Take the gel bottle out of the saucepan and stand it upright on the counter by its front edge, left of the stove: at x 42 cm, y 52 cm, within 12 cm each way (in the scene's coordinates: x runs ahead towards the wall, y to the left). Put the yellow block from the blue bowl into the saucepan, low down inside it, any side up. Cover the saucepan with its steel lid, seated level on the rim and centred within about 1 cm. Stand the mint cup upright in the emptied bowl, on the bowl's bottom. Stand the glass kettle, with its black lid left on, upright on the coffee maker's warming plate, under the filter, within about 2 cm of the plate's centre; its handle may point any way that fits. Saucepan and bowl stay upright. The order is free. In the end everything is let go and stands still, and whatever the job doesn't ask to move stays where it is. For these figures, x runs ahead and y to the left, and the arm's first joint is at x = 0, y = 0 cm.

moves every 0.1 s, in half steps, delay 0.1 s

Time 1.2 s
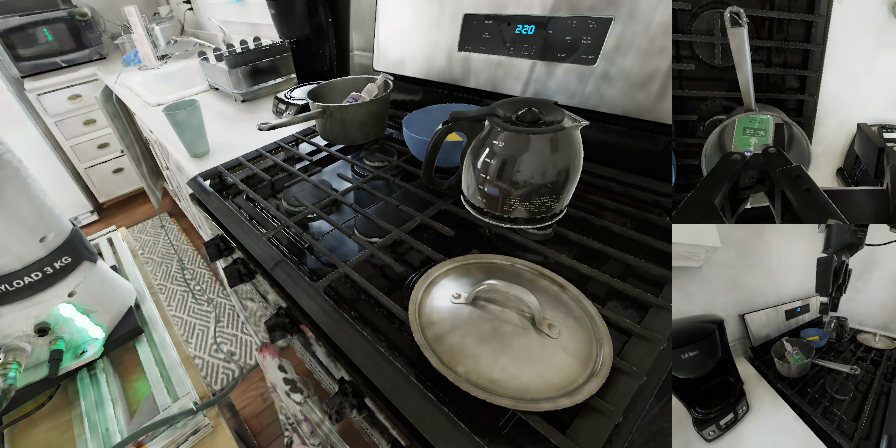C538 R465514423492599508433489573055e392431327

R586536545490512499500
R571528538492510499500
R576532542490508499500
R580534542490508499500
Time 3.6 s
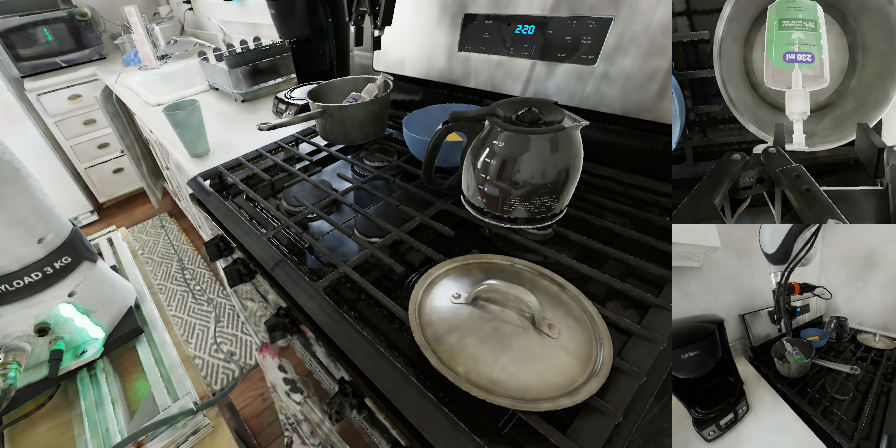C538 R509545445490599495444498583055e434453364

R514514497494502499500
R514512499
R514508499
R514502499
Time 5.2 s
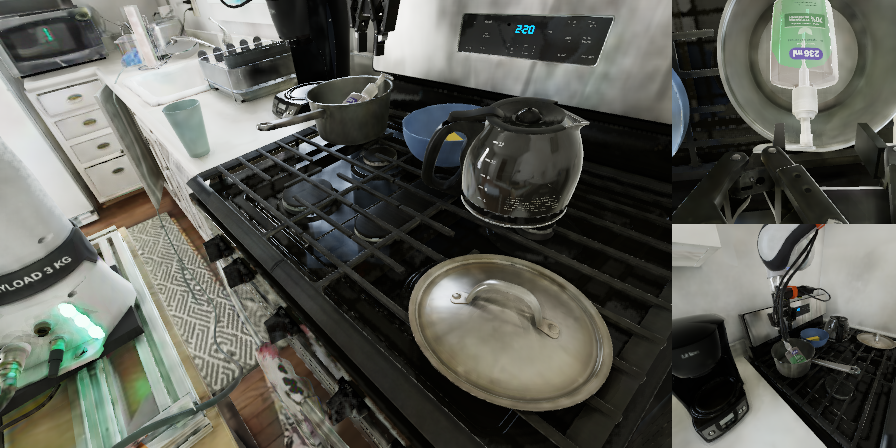C538 R511547445490599493445501584055e436455366

R498524496
R496546494
R495568492
R495578492
R496570494504502498500
R496560496
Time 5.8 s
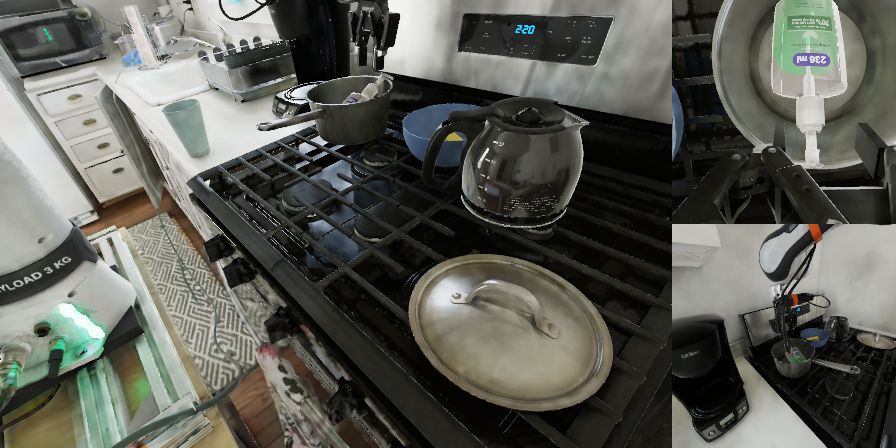C538 R510557444489599491445501584055e437457367

R496546498506502496500
R496538498506500496500
R496532498506500496500
R496526498
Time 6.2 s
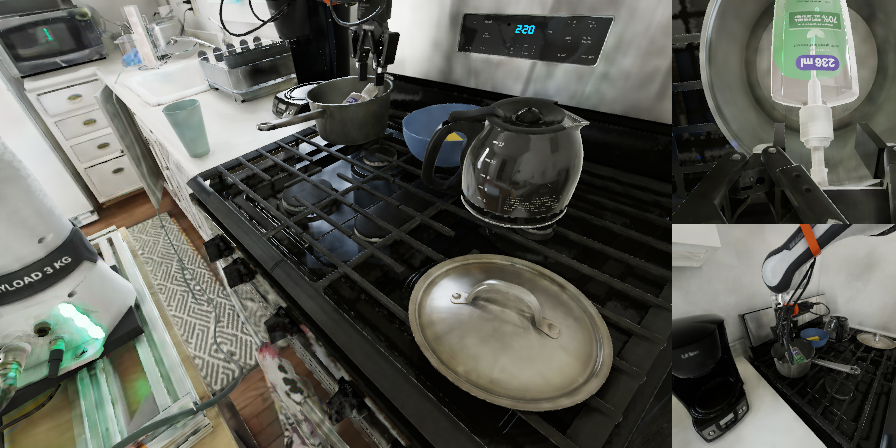C538 R510562443489599491446501584055e438458367

R496524498
R496524498
R498526500
R498524500
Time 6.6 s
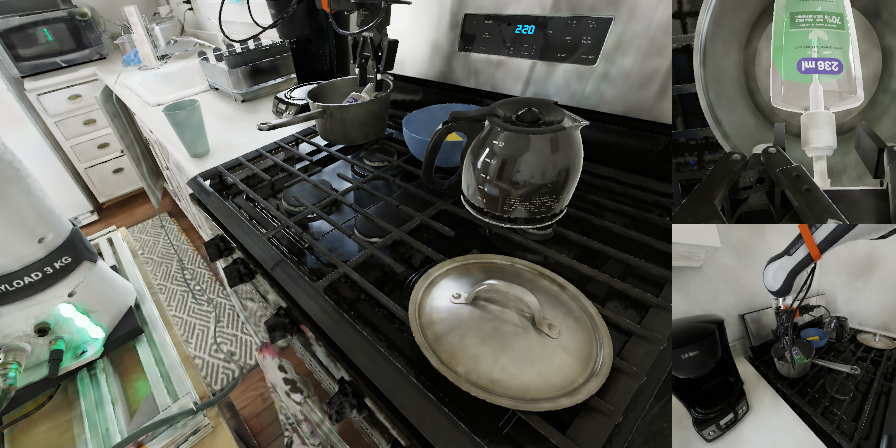C538 R509565443489599491446501584055e438458368

R498520500
R498514500
R498508500
R500506500
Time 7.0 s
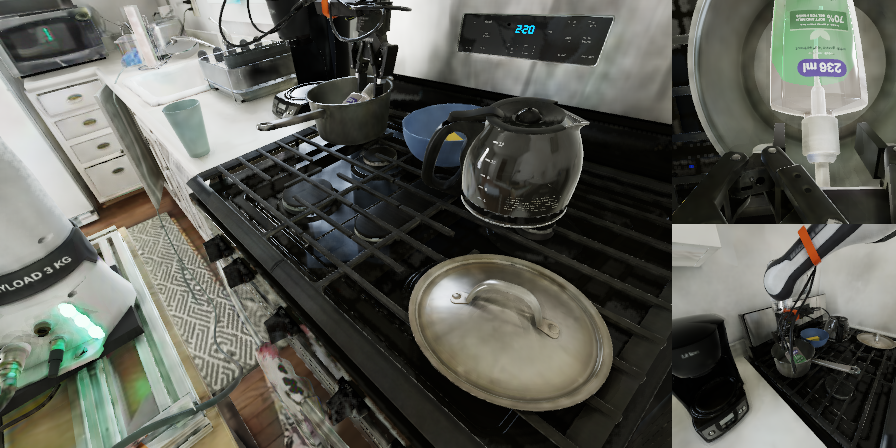C538 R509567443489599491446501584055e438458368

R500506500
R498504498
R496500496
R496496496
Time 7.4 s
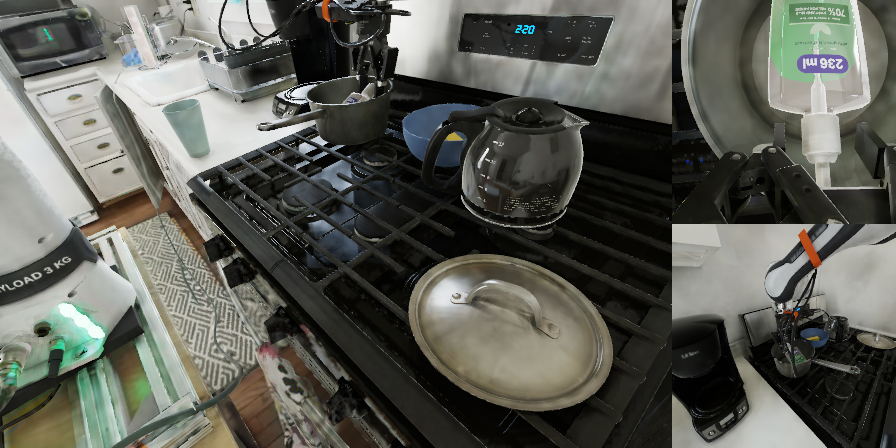C538 R510568443490599493446501584055e438458368

R496492496
R496490496
R498492498
hold
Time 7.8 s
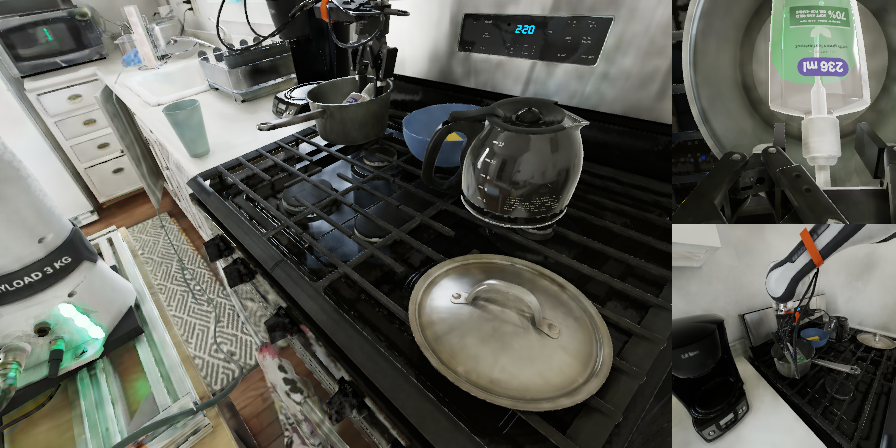C538 R509567443491599493446501584055e437457367

hold
hold
R500504500
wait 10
R500502504500500502460
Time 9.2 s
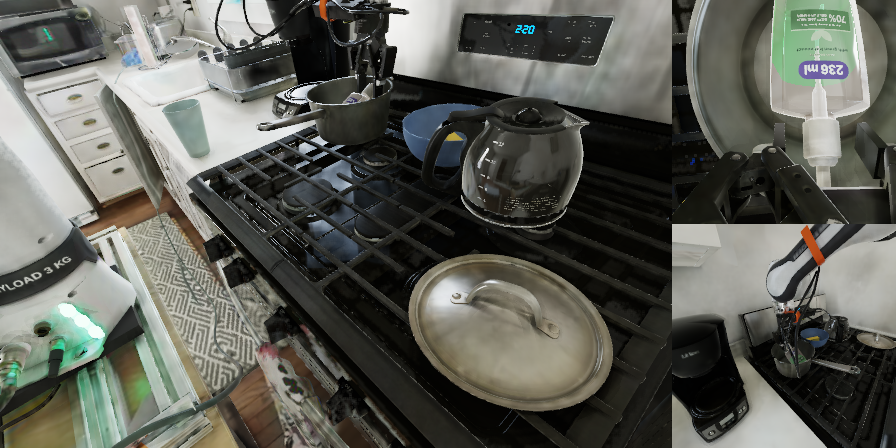C538 R509567443491599493446501584055e437457367

R500502504500500502460
R500502504500500502460
R500502504500500502460
R502500504500500500466
